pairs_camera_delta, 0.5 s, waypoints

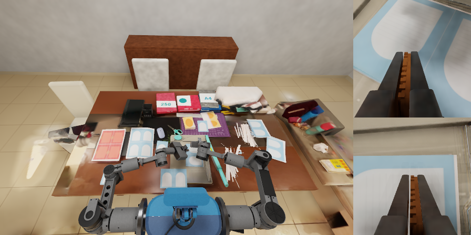R 175 226 1191, 1 20 98, 100 7 -3, 0. L 84 260 1146, 67 15 73, 44 71 -55, 0. Camera 1156, 3 -63 -78

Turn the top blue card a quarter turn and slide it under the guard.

R: rotation rx=+0.1 ry=+0.0 rz=+0.0 | L: position x=+12 y=+0 z=+15 rotation rx=+0.7 ry=+1.6 rz=-1.3
